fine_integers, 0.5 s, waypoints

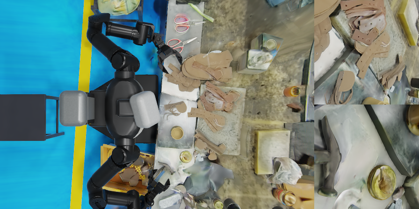R 199 -431 61, 41 49 -76, 77 -64 0, 92. L 277 241 190, 49 -70 -53, -82 -57 0, 92. Camera 158 -13 2000, 0 2 -100, 100 -1 0
19922,-43103,6065,-24538,-11431,-8961,9202,27661,24147,19030,21395,-11129,11909,9196

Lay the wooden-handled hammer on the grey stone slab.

19565,-43481,6000,-24656,-11391,-9024,7390,27662,24157,19014,21395,-11128,11919,9240
